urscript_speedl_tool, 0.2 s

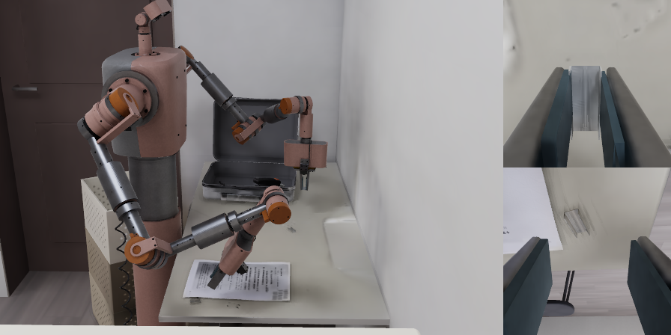R -97 799 1329, -53 85 6, -10 1 -100, 33. L 183 748 1864, 0 100 -2, -98 1 18, 11. Camera 879, 0 34 94, 100 0 0

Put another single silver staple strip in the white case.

speedl(in_tool([0.000, 0.000, 0.000, 0.00, 0.00, 0.00]), a=5) # right
rq_move(149) # right
speedl(in_tool([-0.222, 0.128, -0.003, 0.06, 0.05, -0.42]), a=5) # left
rq_move(255) # left
